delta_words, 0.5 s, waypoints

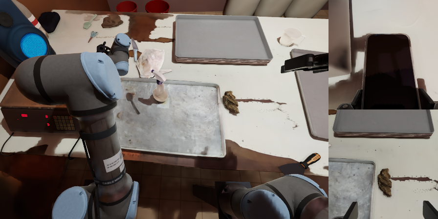R 381 328 286, 2 87 50, 100 -1 -3, 88. L -377 737 644, -56 82 11, 20 1 98, 77. Camera 773, -1 90 44, 100 1 0

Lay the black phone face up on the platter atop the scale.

R open 1 L right 6 up 127 away 7 tipaway 0 close 41
